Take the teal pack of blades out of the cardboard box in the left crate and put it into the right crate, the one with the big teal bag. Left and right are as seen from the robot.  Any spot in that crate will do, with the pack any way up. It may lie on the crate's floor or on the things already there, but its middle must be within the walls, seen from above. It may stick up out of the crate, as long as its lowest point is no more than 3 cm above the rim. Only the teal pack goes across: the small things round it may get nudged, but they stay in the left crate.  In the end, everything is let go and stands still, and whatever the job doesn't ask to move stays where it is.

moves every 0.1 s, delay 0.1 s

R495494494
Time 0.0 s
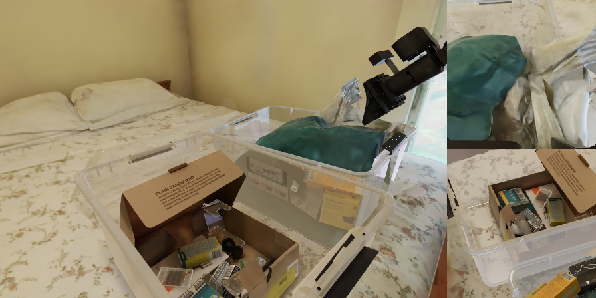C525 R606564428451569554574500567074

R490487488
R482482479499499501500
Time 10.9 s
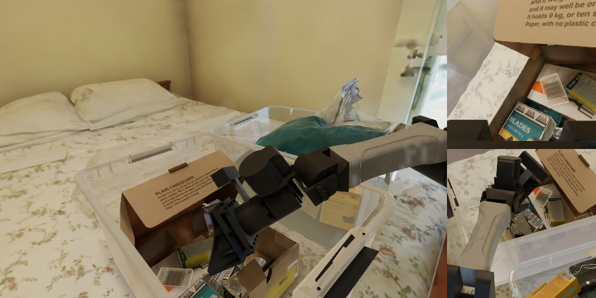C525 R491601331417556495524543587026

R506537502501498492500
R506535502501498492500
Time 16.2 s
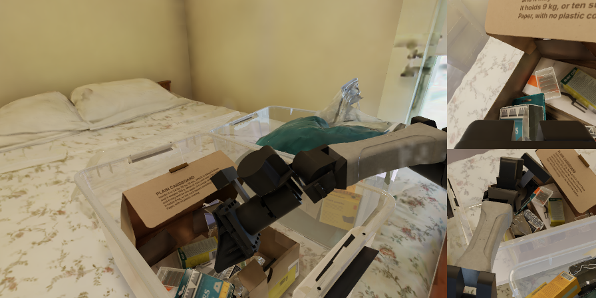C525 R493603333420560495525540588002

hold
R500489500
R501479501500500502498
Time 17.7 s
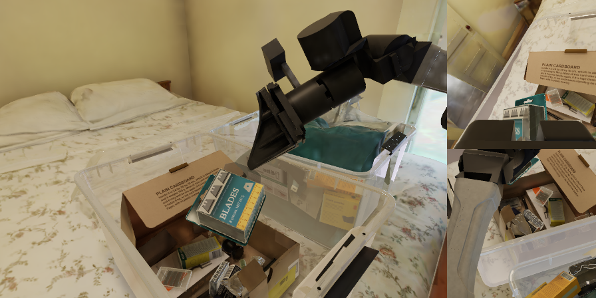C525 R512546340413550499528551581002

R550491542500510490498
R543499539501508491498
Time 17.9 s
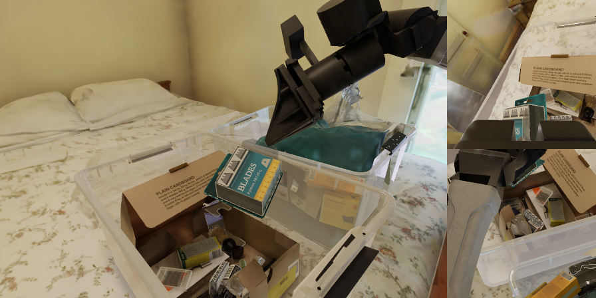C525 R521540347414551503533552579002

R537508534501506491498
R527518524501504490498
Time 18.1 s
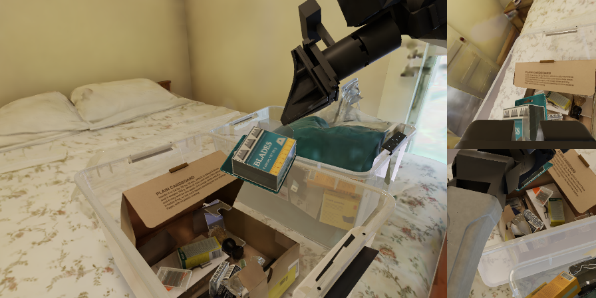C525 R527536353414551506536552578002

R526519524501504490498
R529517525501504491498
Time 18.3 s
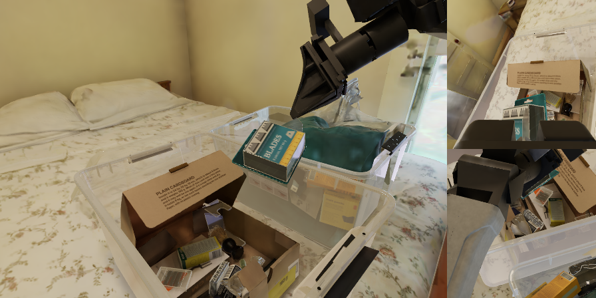C525 R530536357415552508539551577002

R536516529501504491498
R529512524501503492498
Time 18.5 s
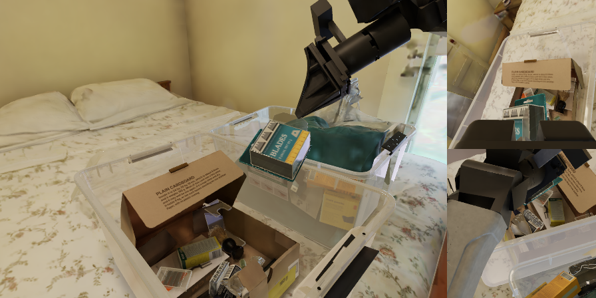C525 R535537361417555510542550575002

R529509525501503493498
R530512524501503492498
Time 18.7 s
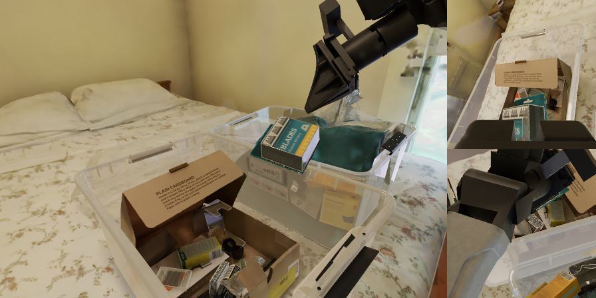C525 R539534365417554512544551574002

R536519528500503490498
R529520523501503490498
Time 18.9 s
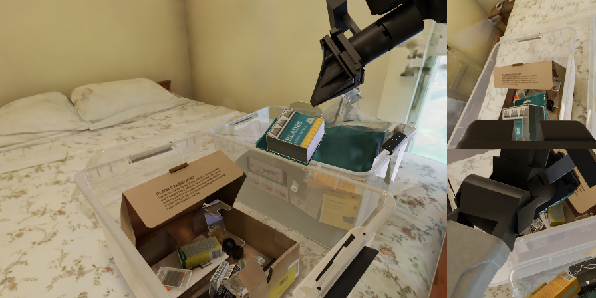C525 R544534369418556513546551573002

R530520523501503490498
R531521523500503490498
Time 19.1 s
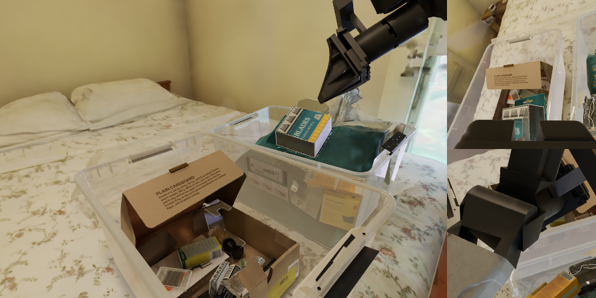C525 R548533373419556516549550571002

R536524527500504488498
R529522522500503489498
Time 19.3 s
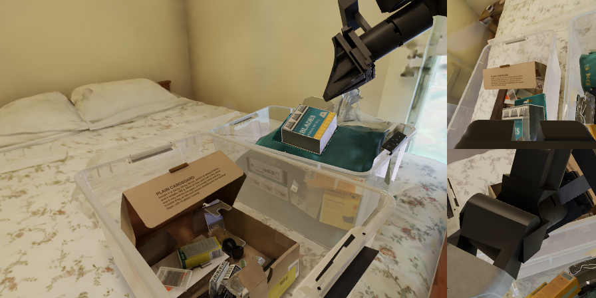C525 R553534377421558518552550569002

R529523521500504490498
R531527520499503489498
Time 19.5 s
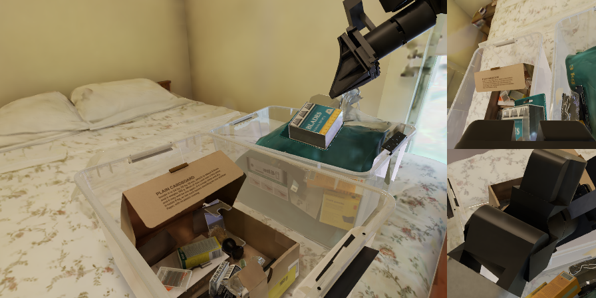C525 R557533381422559521555549568002

R535531524499504488498
R534537526499504489498
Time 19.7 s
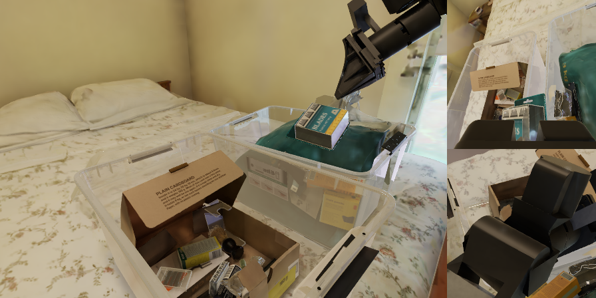C525 R562536385424561522558548566002

R531544523499504490498
R523543515499501491498
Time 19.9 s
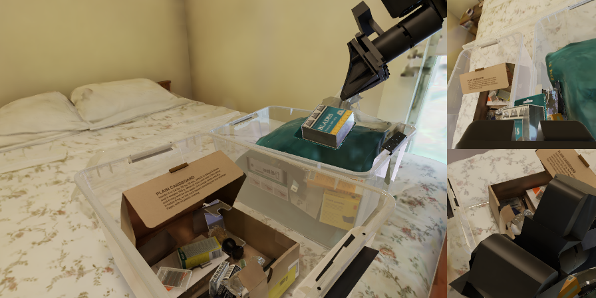C525 R568540389427564525563546563002

R511544510500499494498
R502544506501498497498
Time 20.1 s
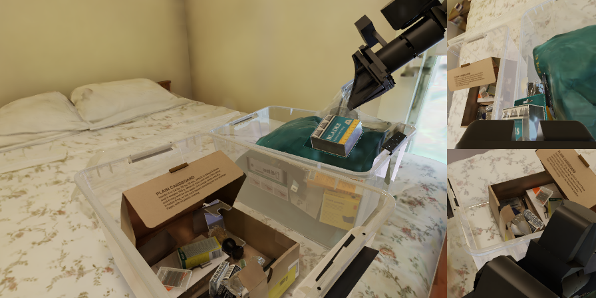C525 R571545390430567525565545561002

R499537504501498498498
R498533504
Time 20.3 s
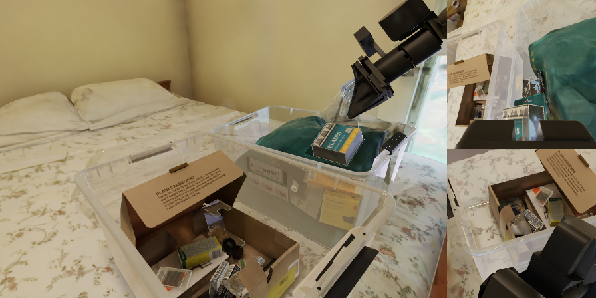C525 R573552390431569524565544562002

R496527505
R497526505
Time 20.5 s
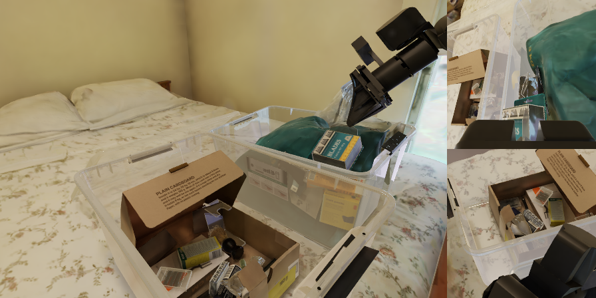C525 R572555390430568524565545562002

R498525504
R498524505
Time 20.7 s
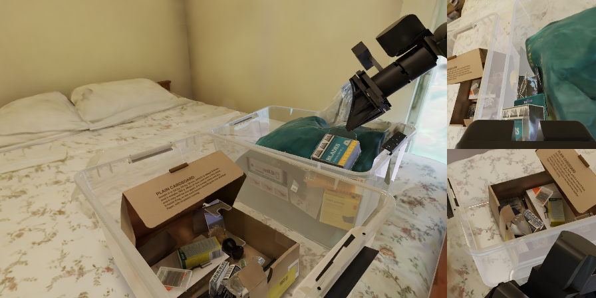C525 R572558390430567524564545562002

R499523504
R500522504
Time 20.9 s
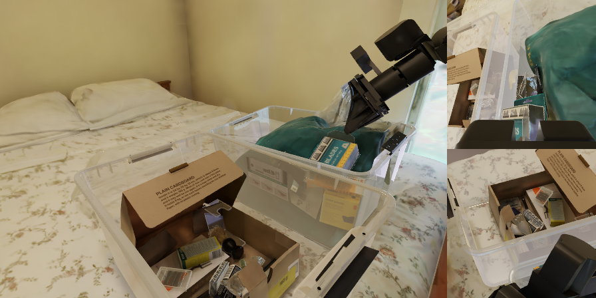C525 R572560390430567524564545562002

R501521504
R501521503501499497498
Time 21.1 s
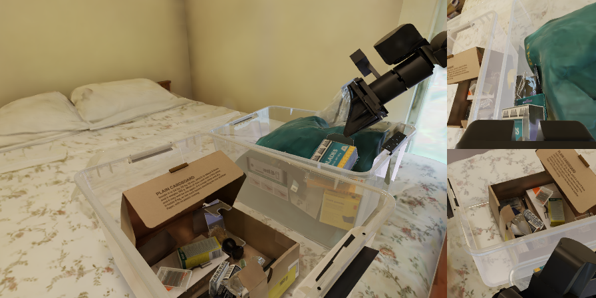C525 R571561391429566524564546562002

R502522503501499497498
R502521503501499496498
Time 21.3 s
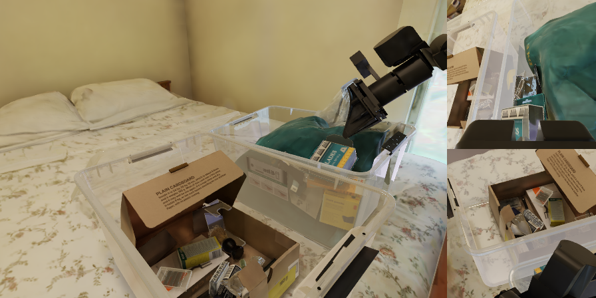C525 R571562391429566524564546562002

R502519503500499496498
R502517503500499496498
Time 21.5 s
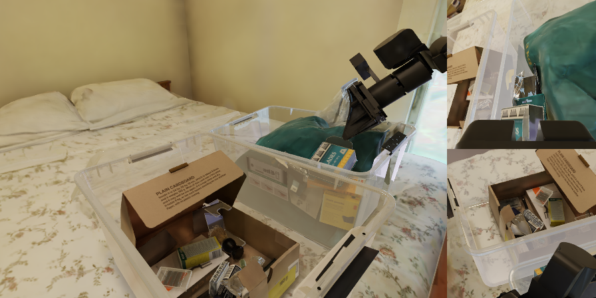C525 R571562391429566524563546562002

R502517503500499496498
R503517502500499496498
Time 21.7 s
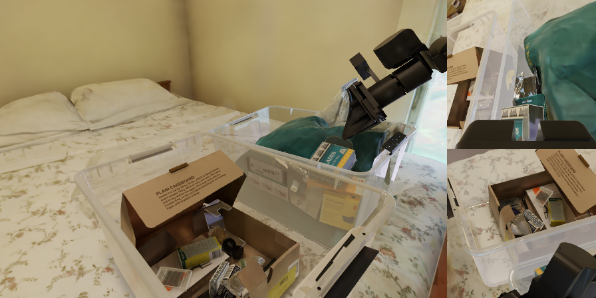C525 R571562391428565524563546562002

R503517502500499495498
R503517502500499495498
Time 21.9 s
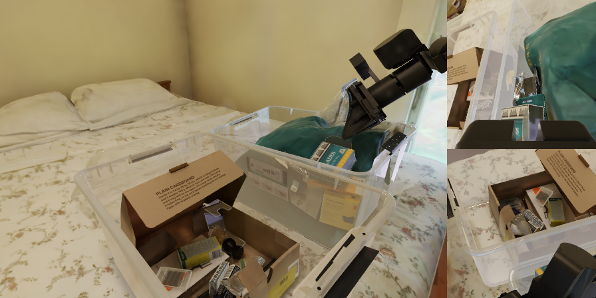C525 R571563391429566524563546562002

R503515501500499496498
R502512501500500496498
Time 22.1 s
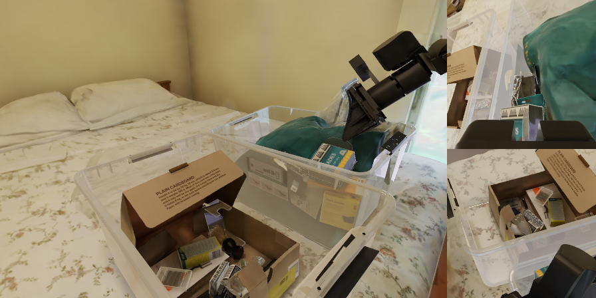C525 R572564391429566524564545563002

R501509500
R500506500
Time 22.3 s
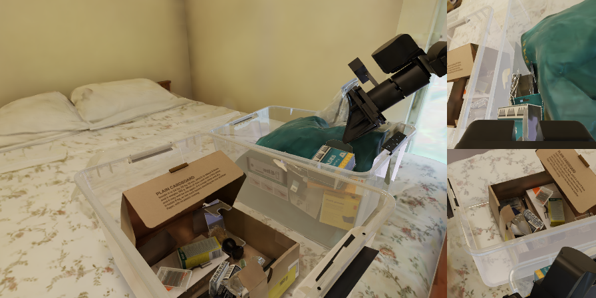C525 R572565391430567524564544563001

R500505500
R500505500
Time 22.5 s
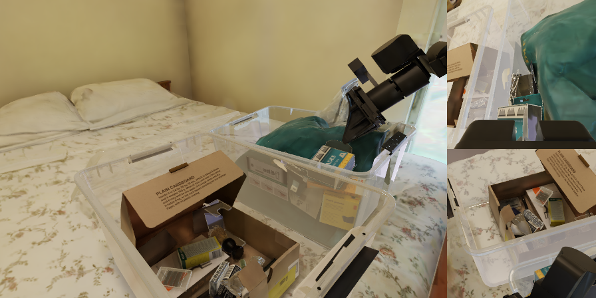C525 R572566391430567524564544563001

R500503500
R500502500
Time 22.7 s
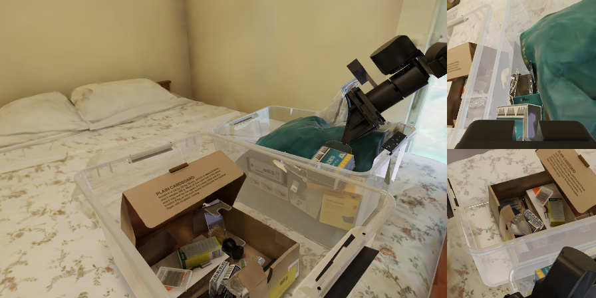C525 R572566392431568524564543563001

hold
hold
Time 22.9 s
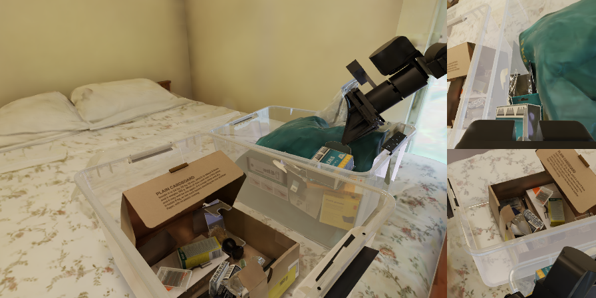C525 R572567392431568525565543563001

hold
hold
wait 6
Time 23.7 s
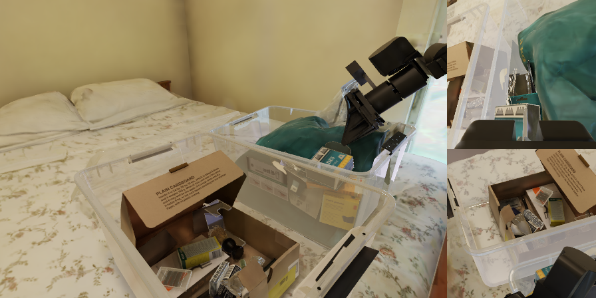C525 R572567392431569525565543563001

hold
R500498500
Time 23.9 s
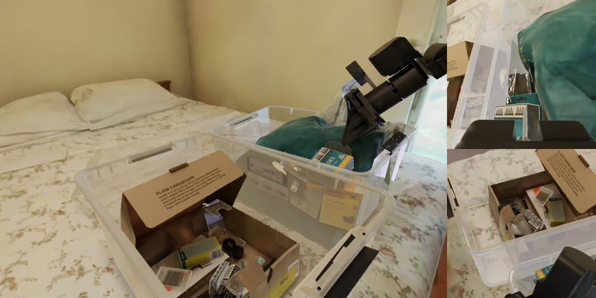C525 R572567392432569525565543563001

R500498500
R500498500
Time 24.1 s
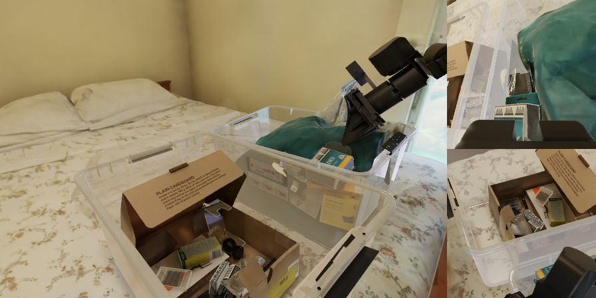C525 R572567392432569525565543563001

R499498500
R499498500500500501517
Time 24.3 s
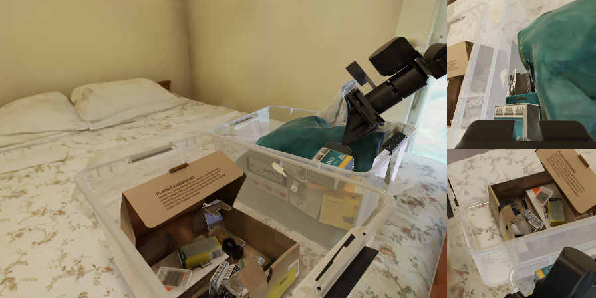C525 R572567392432569525565543563001

R499498500500500501517
R499498500500500501515
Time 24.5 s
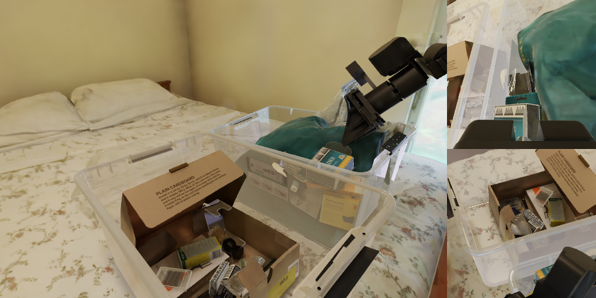C525 R572567392432569525565543563021

R499498500
R499498500
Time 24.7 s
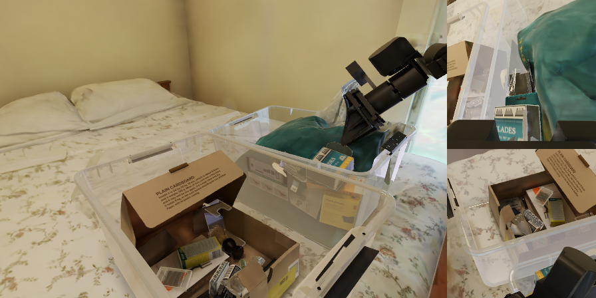C525 R572567392432569525565543563019

R500498500
R499498499
R502492498
R505486498
R510475497
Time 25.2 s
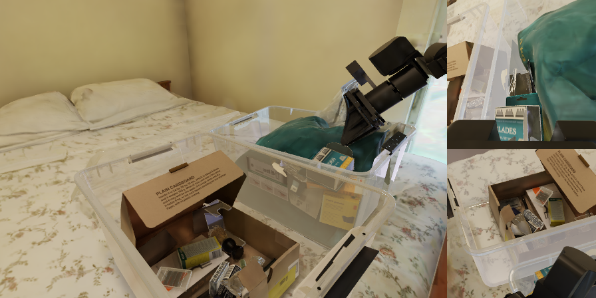C525 R572566392431568525565543563018

R516467494
R521462492
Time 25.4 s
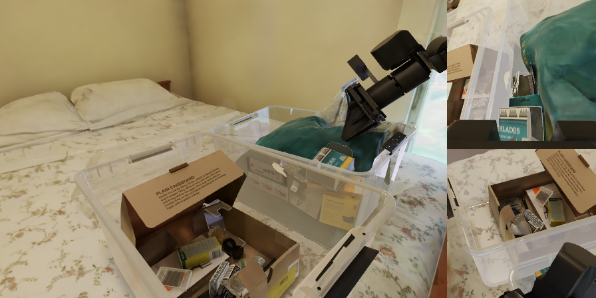C525 R572561392431568525565543563018

R525461490
R523470491
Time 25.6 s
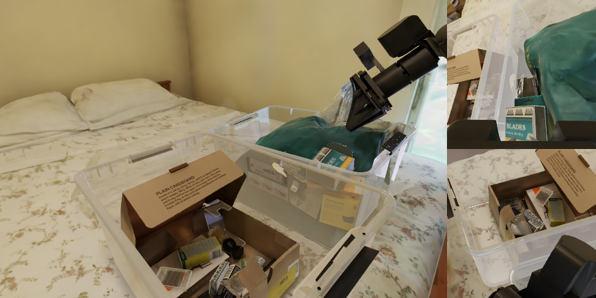C525 R574553391429566525563544563018

R521481492499499496500
R517496494498499495500
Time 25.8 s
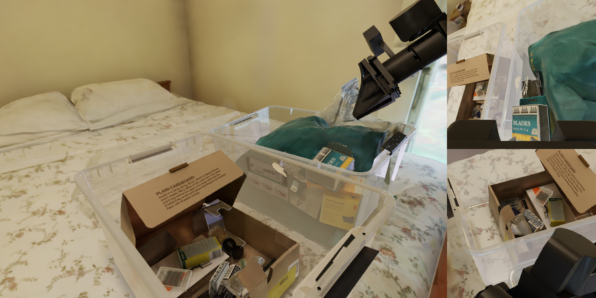C525 R576547390428565525563545563018

R513505495498499495500
R510507497499500496500
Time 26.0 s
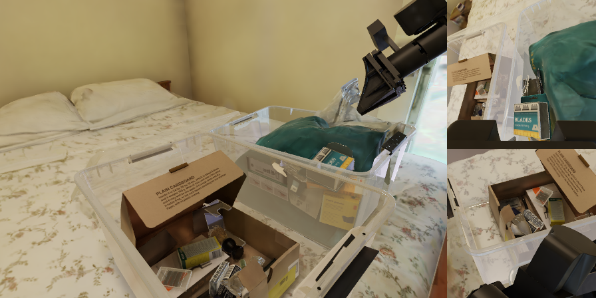C525 R578546389429566524563545563018

R508505499500500497500
R506504500
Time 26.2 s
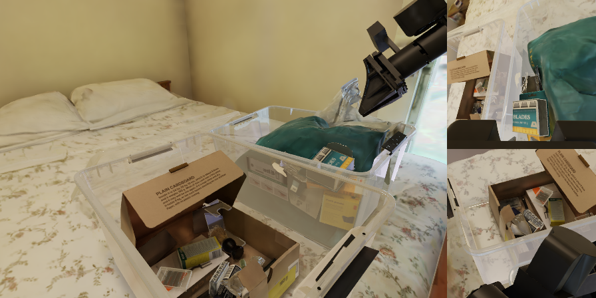C525 R578547389430567524564544563018

R506504500
R505503500
